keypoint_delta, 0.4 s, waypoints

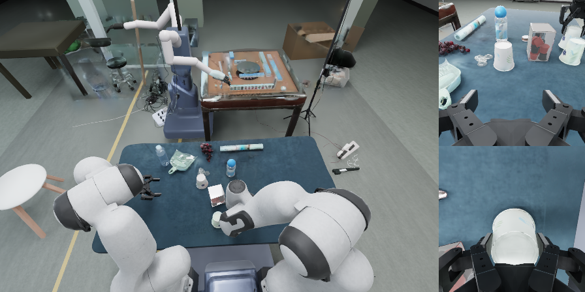R 59 1040 358, 0 100 -1, 7 -1 -100, 58. L -352 986 501, 85 47 24, 28 0 -96, 85. Camera 1117, -1 78 63, 100 2 0

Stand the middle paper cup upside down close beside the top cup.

R500514500499500505499500496 L500500500
